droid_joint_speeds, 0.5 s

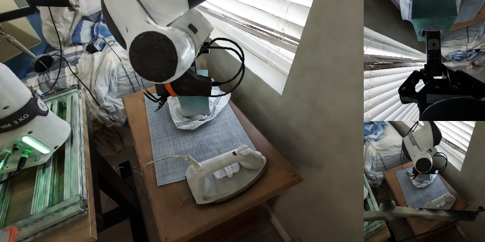R joints -8 13 -14 -144 87 113 -154, 483 19 264, 43 79 -44, -88 48 0, 51. Camera 295 -491 542, 16 65 -74, 91 -38 -14

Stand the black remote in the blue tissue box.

[-0.01, 0.25, 0.02, 0.09, 0.11, -0.04, -0.16, 0.88]
